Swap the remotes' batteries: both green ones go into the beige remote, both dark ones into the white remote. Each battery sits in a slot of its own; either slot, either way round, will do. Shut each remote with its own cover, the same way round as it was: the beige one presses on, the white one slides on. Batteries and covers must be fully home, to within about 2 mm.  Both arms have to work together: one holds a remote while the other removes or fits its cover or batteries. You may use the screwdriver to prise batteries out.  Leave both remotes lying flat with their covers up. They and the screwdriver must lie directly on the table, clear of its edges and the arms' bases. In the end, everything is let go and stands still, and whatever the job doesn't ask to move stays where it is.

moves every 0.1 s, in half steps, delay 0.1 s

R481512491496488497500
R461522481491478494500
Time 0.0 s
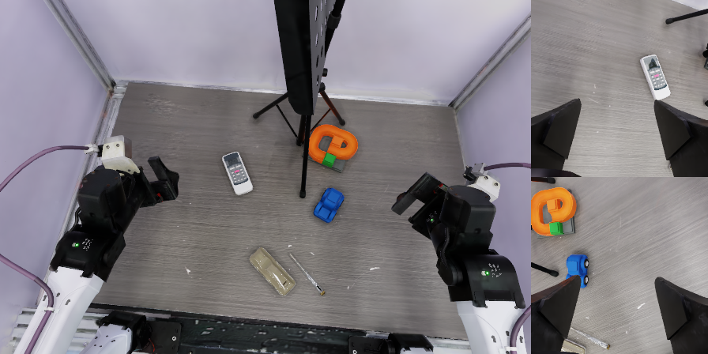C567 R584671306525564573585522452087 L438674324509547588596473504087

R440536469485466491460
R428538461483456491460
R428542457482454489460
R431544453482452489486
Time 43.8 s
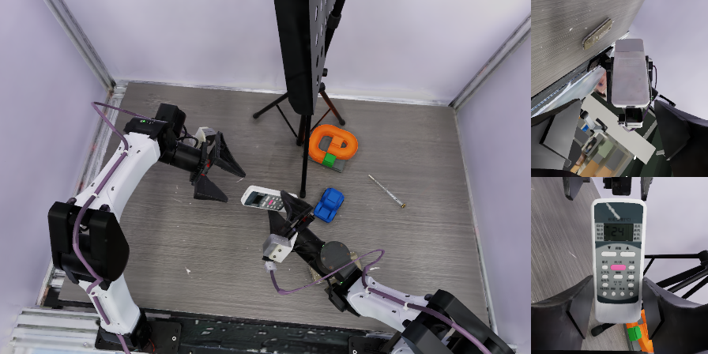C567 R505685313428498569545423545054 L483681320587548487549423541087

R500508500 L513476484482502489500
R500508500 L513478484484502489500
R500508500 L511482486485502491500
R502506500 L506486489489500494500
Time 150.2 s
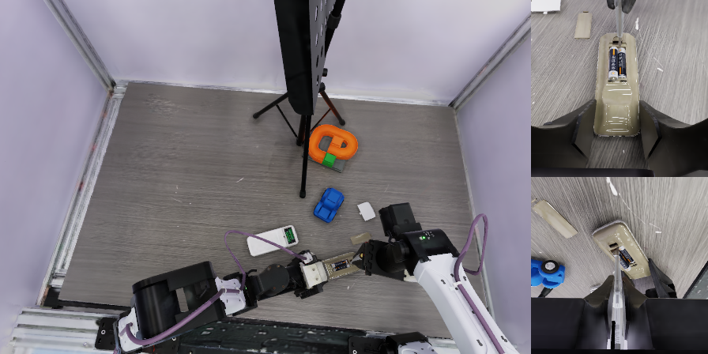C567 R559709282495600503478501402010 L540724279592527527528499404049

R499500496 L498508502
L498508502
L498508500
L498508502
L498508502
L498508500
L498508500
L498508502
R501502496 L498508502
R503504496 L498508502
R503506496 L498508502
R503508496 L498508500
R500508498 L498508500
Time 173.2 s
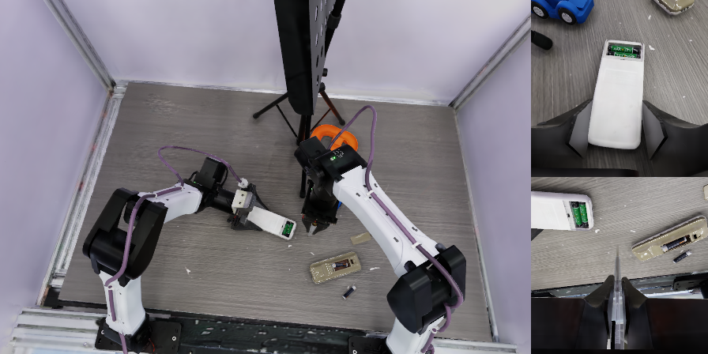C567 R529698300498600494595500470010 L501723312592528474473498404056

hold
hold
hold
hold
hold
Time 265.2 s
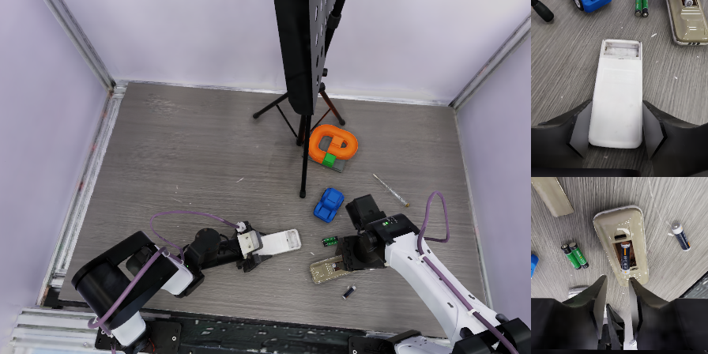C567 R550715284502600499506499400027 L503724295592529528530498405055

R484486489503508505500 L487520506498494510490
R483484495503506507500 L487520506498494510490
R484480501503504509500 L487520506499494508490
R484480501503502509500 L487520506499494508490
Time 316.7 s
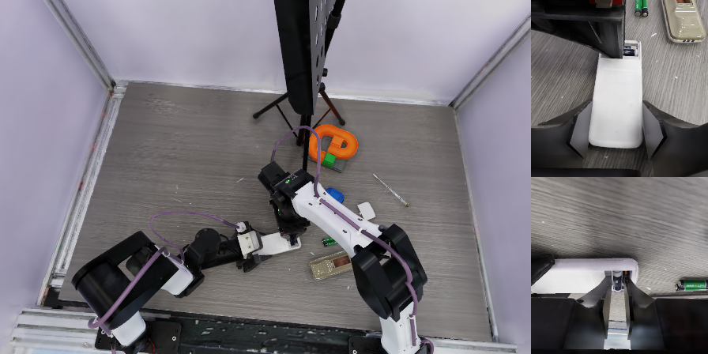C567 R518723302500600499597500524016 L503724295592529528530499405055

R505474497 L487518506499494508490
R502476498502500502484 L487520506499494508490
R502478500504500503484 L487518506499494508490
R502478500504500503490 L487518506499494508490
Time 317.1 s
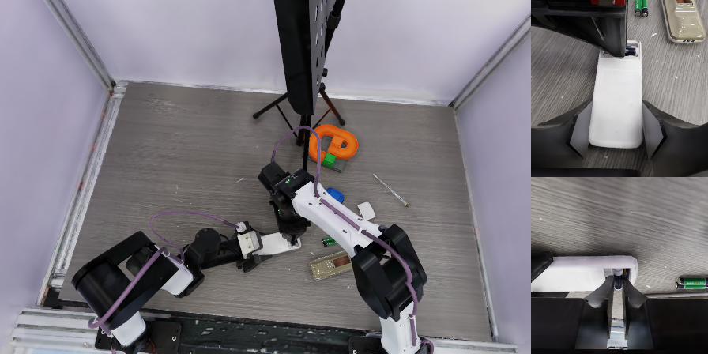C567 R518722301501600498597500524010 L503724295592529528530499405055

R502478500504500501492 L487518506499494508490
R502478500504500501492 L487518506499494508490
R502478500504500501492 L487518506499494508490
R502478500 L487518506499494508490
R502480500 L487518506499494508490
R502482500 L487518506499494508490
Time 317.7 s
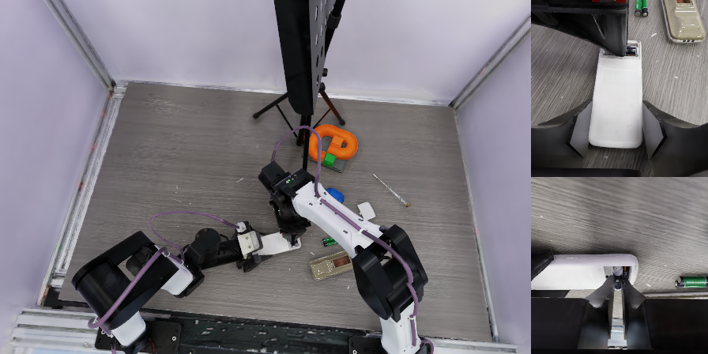C567 R518722301500600498597500524009 L503724295592529528530499405055

R502490500 L487518506499494508490
L487518506499494508490
R502504500 L487518506499494508490
R502506500 L487518506499494508490
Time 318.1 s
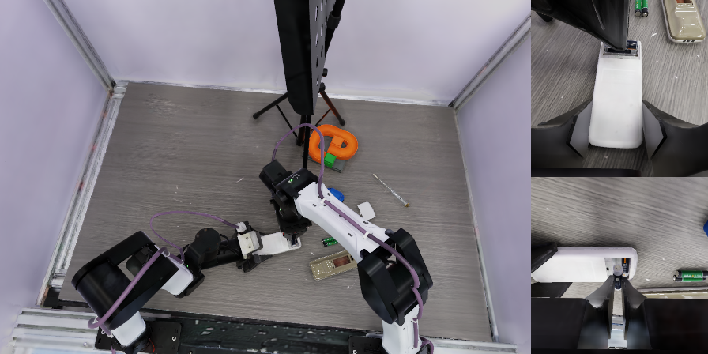C567 R518719301499600500597501524009 L503724295592529528530499405055

R502506500 L487518506499494508490
R500506500 L487518506499494508490
R500506500 L487518506499494508490
R500506500 L487518506499494508490
R500504500 L487518506499494508490
R500504500 L487518506499494508490
R500504500 L487518506499494508490
R500508500 L487518506499494508490
R500510502 L487518506499494508490
R498512502 L487518506499494508490
R498514502 L487518506499494508490
R498516502 L487518506499494508490
R498518502 L487518506499494508490
R498520502 L487518506499494508490
R498522502 L487518506499494508490
R498520502 L487518506499494508490
R498520502 L487518506499494508490
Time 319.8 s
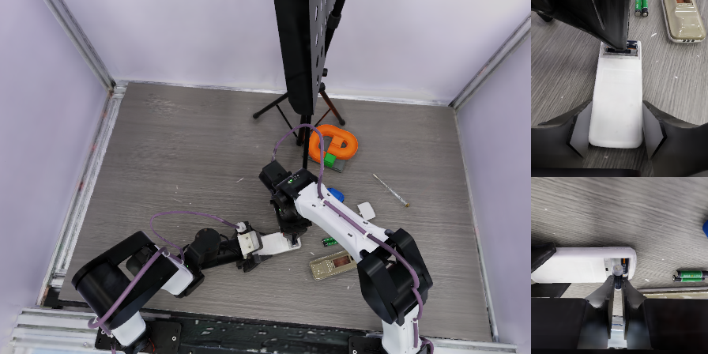C567 R518719301500600500597500524009 L503724295592529528530499405055

R498520500 L487518506499494508490
R500520500 L487518506499494508490
R500520500 L487518506499494508490
R500518500 L487518506499494508490
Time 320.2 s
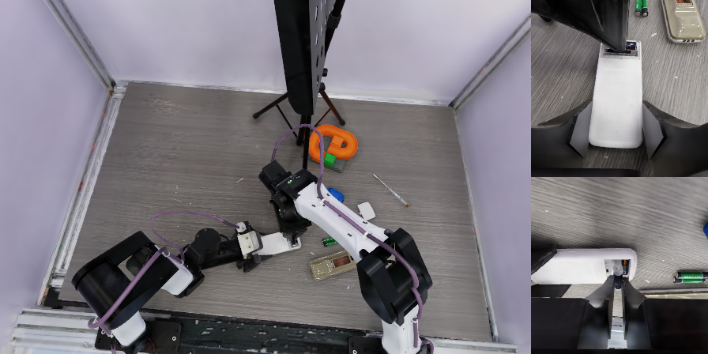C567 R518720301500600500597500524009 L503724295592529528530499405055

R500512500 L487518506499494508490
L487518506499494508490
L487518506499494508490
L487518506499494508490
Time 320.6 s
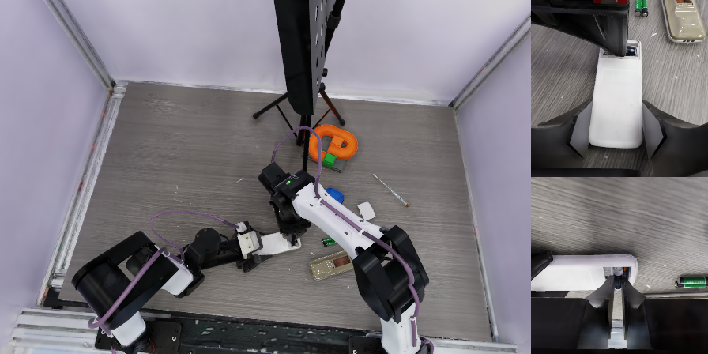C567 R518722301501600499597500524009 L503724295592529528530499405055

L487518506499494508490
L487518506499494508490
L487518506499494508490
L487518506499494508490
L487518506499494508490
R498498502 L487518506499494508490
L487518506499494508490
R498498502500500502514 L487518506499494508490
R498498502500500502512 L487518506499494508490
R497498504500500502511 L487518506499494508490
R498498502 L487518506499494508490
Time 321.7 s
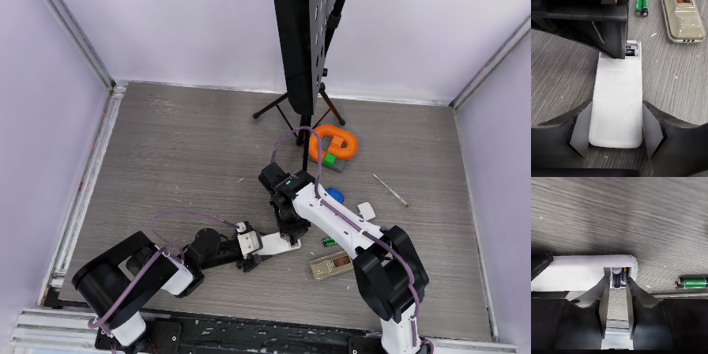C567 R518722301501600500597500524020 L503724295592529528530499405055

R496498501 L487518506499494508490
R495498503 L487518506499494508490
R495498503 L487518506499494508490
R495498503 L487518506499494508490
R495498503 L487518506499494508490
R497498504 L487518506499494508490
R497498504 L487518506499494508490
R497498504 L487518506499494508490
R496498501 L487518506499494508490
R496498501 L487518506499494508490
L487518506499494508490
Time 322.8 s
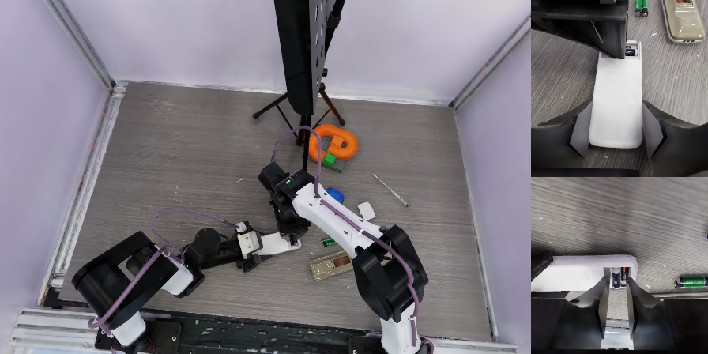C567 R518722301501600499597499524021 L503724295592529528530499405055

L487518506499494508490
L487518506499494508490
L487518506499494508490
L487518506499494508490
L487518506499494508490
L487518506499494508490
R502494502 L487518506499494508490
R504488503500502500500 L487518506499494508490
R506484503 L487518506499494508490
R504480501 L487518506499494508490
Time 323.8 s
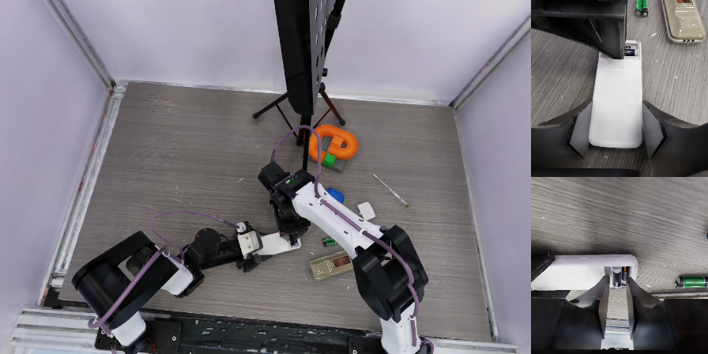C567 R518722301500600500597500524021 L503724295592529528530499405055

R508484499 L487518506499494508490
R511486496 L487518506499494508490
R513488494 L487518506499494508490
R513488496 L487518506499494508490
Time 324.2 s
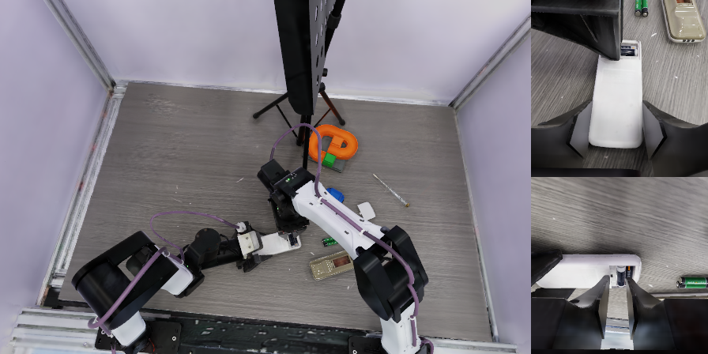C567 R517721302498600500597502524021 L503724295592529528530499405055

R513490496501500496480 L487518506499494508490
R513492496501500496480 L487518506499494508490
R513494496501500496487 L487518506499494508490
R511494496 L487518506499494508490
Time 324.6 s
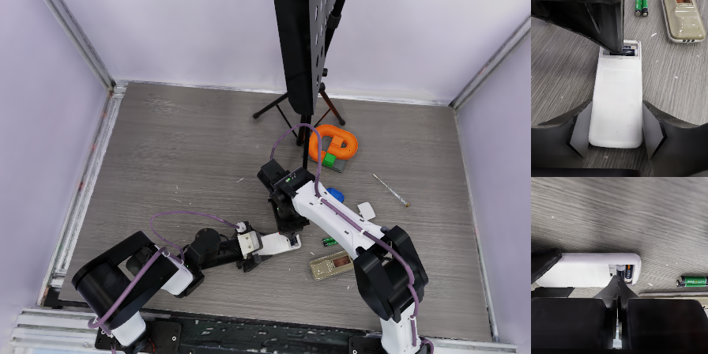C567 R517720302499600499597501524000 L503724295592529528530499405055

R511494498 L487518506499494508490
R511494498 L487518506499494508490
R511494498 L487518506499494508490
R509494497 L487518506499494508490
R509494497 L487518506499494508490
R506494499 L487518506499494508490
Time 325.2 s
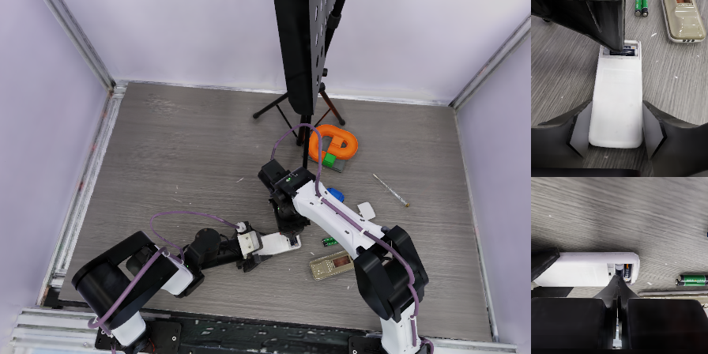C567 R517720302499600499597501524000 L503724295592529528530499405055

R506494499 L487518506499494508490
R506498499 L487518506499494508490
R505502497 L487518506499494508490
R505504497 L487518506499494508490
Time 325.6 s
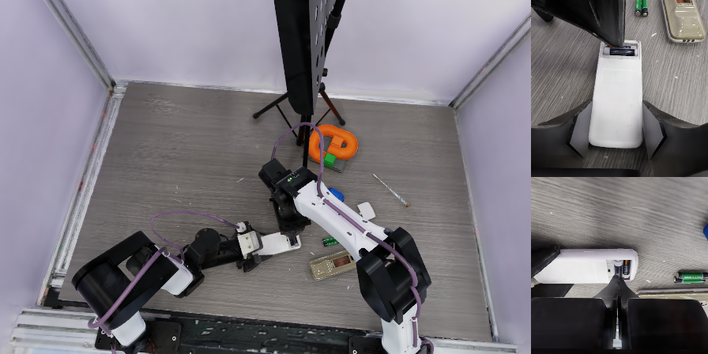C567 R518719302499600500597501524000 L503724295592529528530499405055

R502504498 L487518506499494508490
L487518506499494508490
L487518506499494508490
L487518506499494508490
L487518506499494508490
R498506500 L487518506499494508490
R498508500 L487518506499494508490
R498512500 L487518506499494508490
R498516500 L487518506499494508490
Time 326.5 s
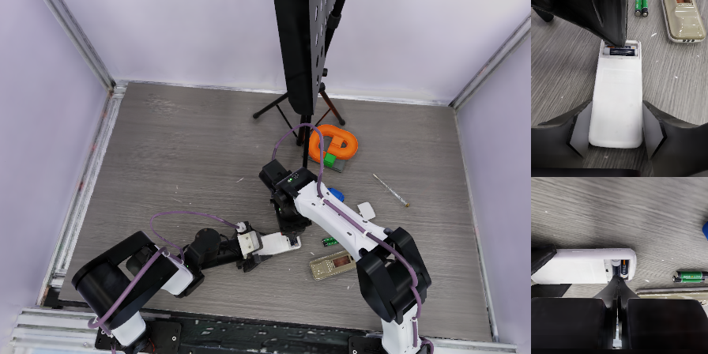C567 R518720301500600500597500524000 L503724295592529528530499405055

R498516502 L487518506499494508490
R495516503 L487518506499494508490
R495516505 L487518506499494508490
R495516505 L487518506499494508490
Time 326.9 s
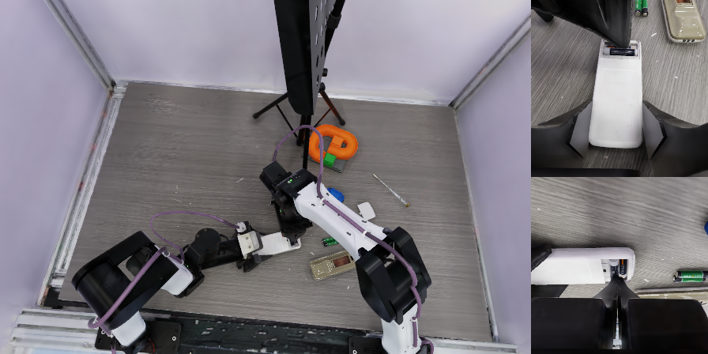C567 R519720300501600498597500524000 L503724295592529528530499405055

R495518505 L487518506499494508490
R495518505 L487518506499494508490
R495518505 L487518506499494508490
R497520506 L487518506499494508490
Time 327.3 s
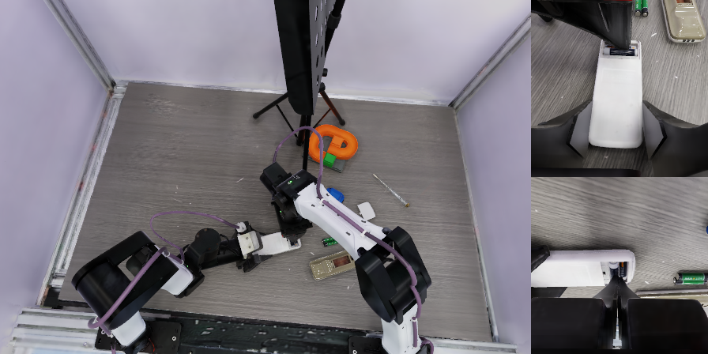C567 R519721300501600499597500524000 L503724295592529528530499405055

R495518505 L487518506499494508490
R495516505 L487518506499494508490
R493514505 L487518506499494508490
R489512504 L487518506499494508490
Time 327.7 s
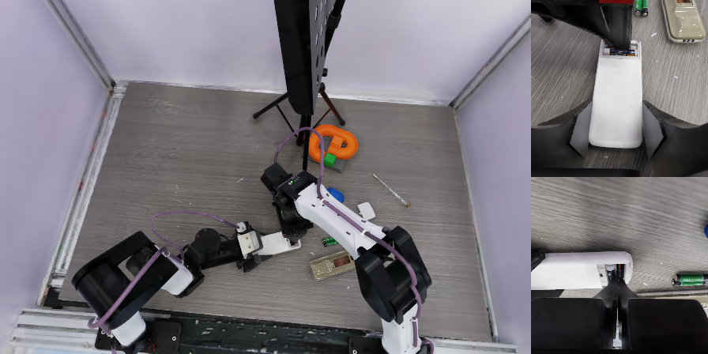C567 R520722300502600499597499523000 L503724295592529528530499405055

R489512504 L487518506499494508490
R489510504 L487518506499494508490
R489510502 L487518506499494508490
R491508505 L487518506499494508490
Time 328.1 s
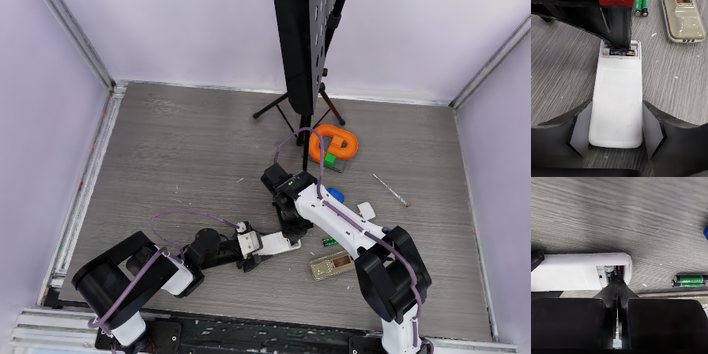C567 R520723300502600499597499523000 L503724295592529528530499405055

R491508505 L487518506499494508490
R493508505 L487518506499494508490
R493506503 L487518506499494508490
R494506501 L487518506499494508490
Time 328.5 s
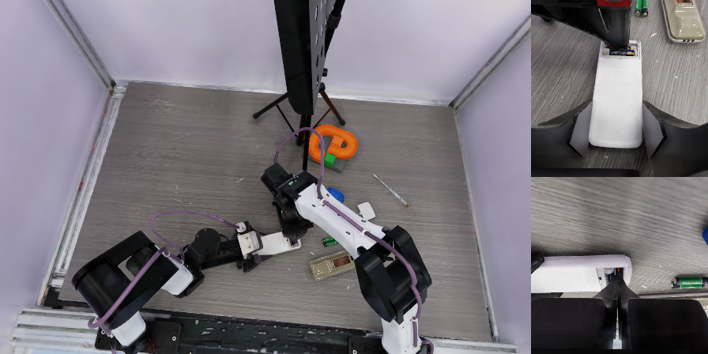C567 R520723301501600500597499523000 L503724295592529528530499405055

R496506499 L487518506499494508490
R496506499 L487518506499494508490
R496506499 L487518506499494508490
R496506499 L487518506499494508490
R496504499 L487518506499494508490
R496504499 L487518506499494508490
R496504499 L487518506499494508490
R496504499 L487518506499494508490
R496504499 L487518506499494508490
R496504499 L487518506499494508490
R496504499 L487518506499494508490
R498496500 L487518506499494508490
R502488500 L487518506499494508490
R502480500 L487518506499494508490
R500470500 L487518506499494508490
R500472500 L487518506499494508490
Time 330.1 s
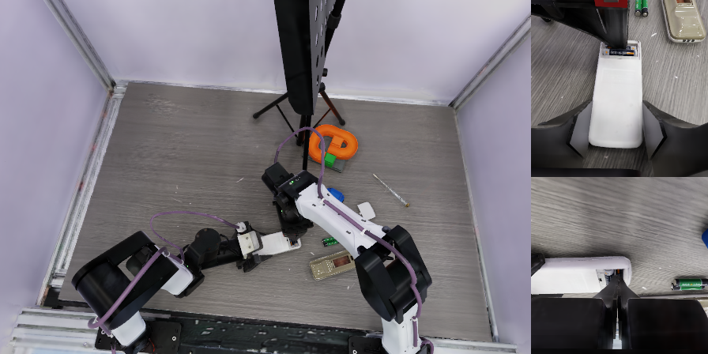C567 R520723301501600500597499523000 L503724295592529528530499405055

R500472500 L487518506499494508490
R494472499500500500514 L487518506499494508490
R488472498500498500512 L487518506499494508490
R486472498500498500511 L487518506499494508490
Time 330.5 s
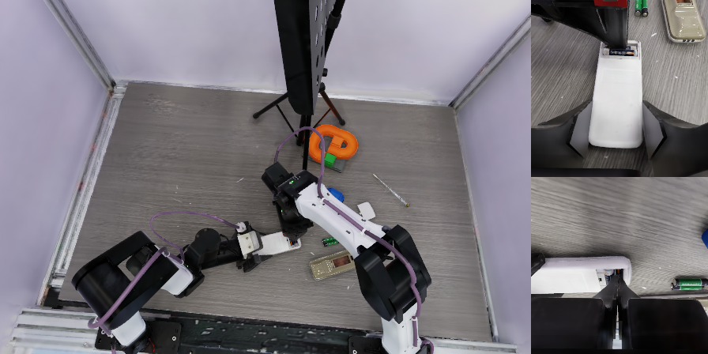C567 R521723301502600500597498523005 L503724295592529528530499405055

R478472496 L487518506499494508490
R478472496 L487518506499494508490
R478472496501498506496 L487518506499494508490
R478474496501498506500 L487518506499494508490
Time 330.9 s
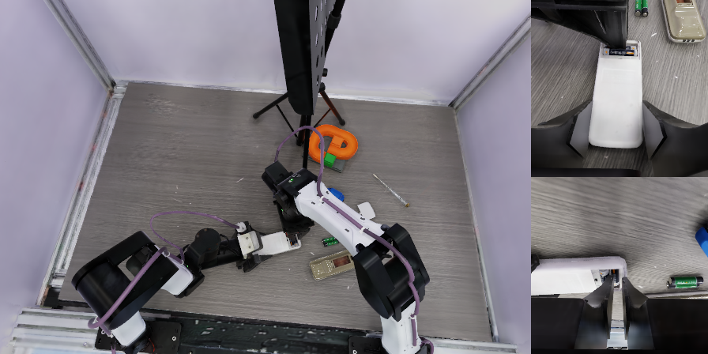C567 R521723302503600499597497523010 L503724295592529528530499405055

R478474496501498506500 L487518506499494508490
R486476498 L487518506499494508490
R491482496 L487518506499494508490
R503490494 L487518506499494508490
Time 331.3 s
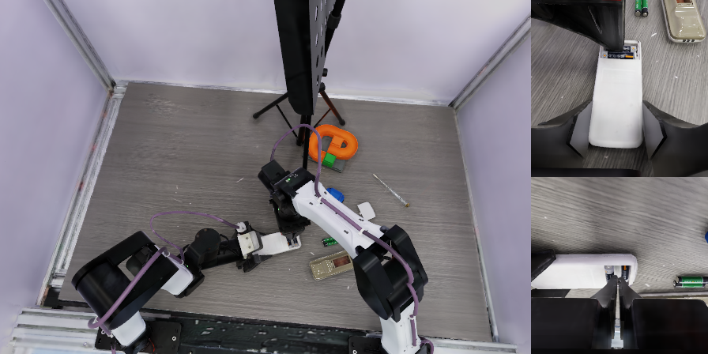C567 R518721302500600499597500525003 L503724295592529528530499405055

R505492497 L487518506499494508490
R505492497 L487518506499494508490
R505492497 L487518506499494508490
R505492497 L487518506499494508490
R502492498 L487518506499494508490
R502492498 L487518506499494508490
R502494498 L487518506499494508490
R504494499 L487518506499494508490
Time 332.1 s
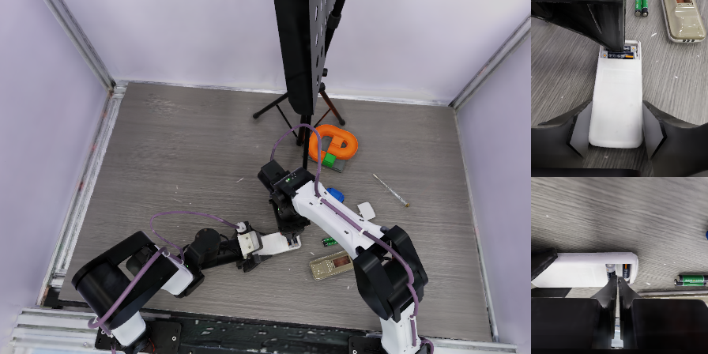C567 R518721301500600499597500524003 L503724295592529528530499405055

R506496501 L487518506499494508490
R511498506 L487518506499494508490
R513500506 L487518506499494508490
R513500506 L487518506499494508490
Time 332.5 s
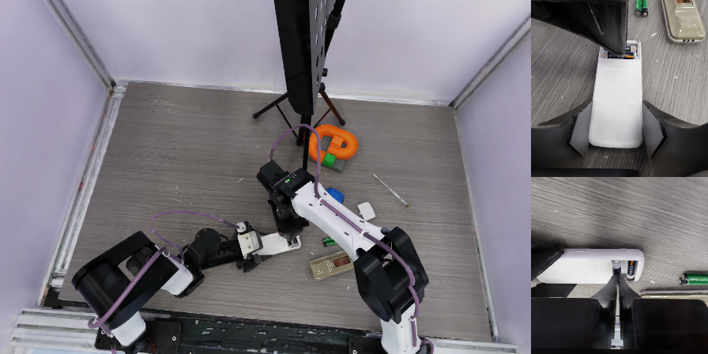C567 R516720301498600498597502524003 L503724295592529528530499405055

R511500504 L487518506499494508490
R508498503503500496519 L487518506499494508490
R504494501503500496519 L487518506499494508490
R504496501501500496515 L487518506499494508490
R504498501 L487518506499494508490
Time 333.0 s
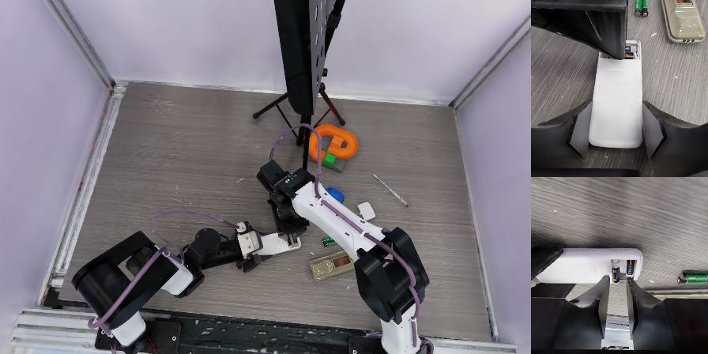C567 R517719301499600499597502524021 L503724295592529528530499405055

R504498503 L487518506499494508490
R501500504 L487518506499494508490
R501504504 L487518506499494508490
R501510504 L487518506499494508490
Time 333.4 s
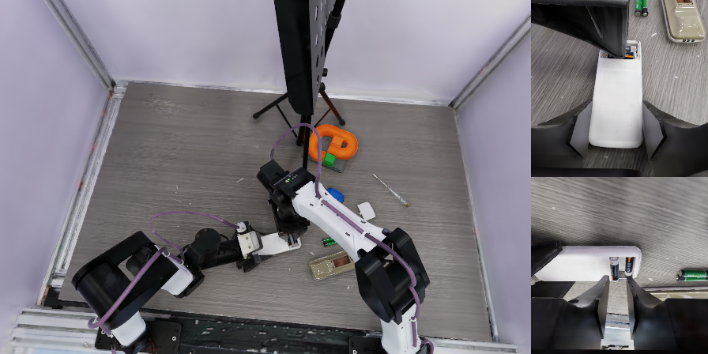C567 R517719301499600499597501524021 L503724295592529528530499405055

R502516502 L487518506499494508490
R502520500 L487518506499494508490
R500520500 L487518506499494508490
R500518500 L487518506499494508490
R506518501 L487518506499494508490
R511520504 L487518506499494508490
R513520504 L487518506499494508490
R514520502 L487518506499494508490
R512520502 L487518506499494508490
R512520500 L487518506499494508490
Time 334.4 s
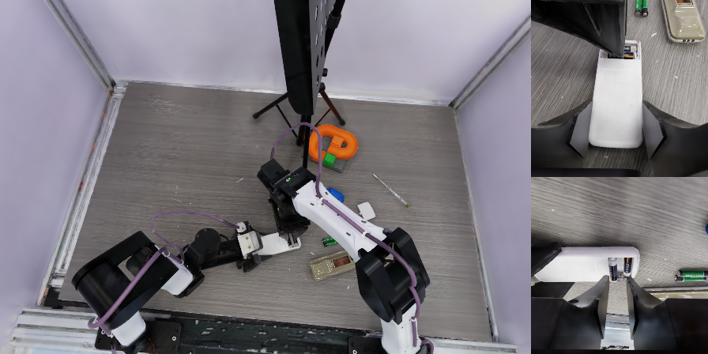C567 R517719301499600499597501524021 L503724295592529528530499405055

R509520497 L487518506499494508490
R509520497 L487518506499494508490
R509520497 L487518506499494508490
R509520497 L487518506499494508490
R509518497 L487518506499494508490
